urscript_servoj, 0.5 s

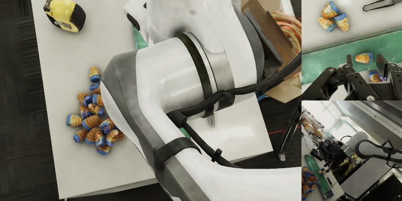R joints -10 33 21 -95 -14 126 -68, 678 93 77, 2 1 -100, -99 12 -2, 46. Camera 462 148 700, 26 -2 -97, -8 -100 0
servoj([-0.1814, 0.5787, 0.3738, -1.6579, -0.2523, 2.2021, -1.1793])
rq_move(123)

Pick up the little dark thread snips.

servoj([-0.1642, 0.3672, 0.1977, -1.9454, -0.0940, 2.2974, -0.2126])
rq_move(143)
